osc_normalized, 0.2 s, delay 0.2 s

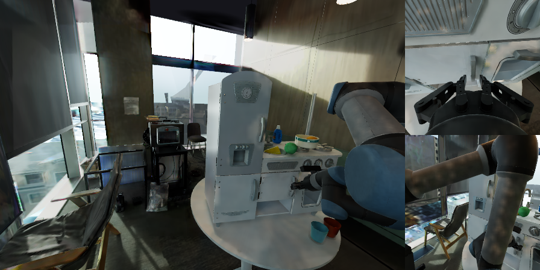R 524 -322 283, 70 -26 -67, -35 -94 0, 36. Camera 49 492 754, 88 -41 -23, -41 -91 3

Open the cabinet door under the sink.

[-0.002, 0.003, 0.001, 0.000, 0.000, 0.000, 0.15]
